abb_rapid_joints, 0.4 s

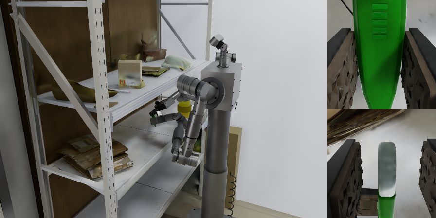R joints 98 -115 -82 -100 59 66 -39, 423 -41 169, 40 85 -34, 75 -52 -42, 28. L joints 76 105 -32 -101 38 51 -56, 398 -21 128, 74 -53 -41, -58 -82 0, 20. Camera -350 1654 881, 35 -87 -34, -93 -38 0
T_ROB_R: MoveAbsJ [98.2,-115.4,-82.2,-99.9,59.1,65.8,-39.4], vmax, fine, tool0;
T_ROB_R: g_MoveTo 28.1;
T_ROB_L: MoveAbsJ [75.7,104.5,-32.4,-101.3,38.0,50.9,-56.4], vmax, fine, tool0;
T_ROB_L: g_MoveTo 20.0;

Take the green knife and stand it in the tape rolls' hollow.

T_ROB_R: MoveAbsJ [98.5,-114.8,-83.6,-99.4,59.3,64.1,-39.2], vmax, fine, tool0;
T_ROB_R: g_MoveTo 4.0;
T_ROB_L: g_MoveTo 15.2;
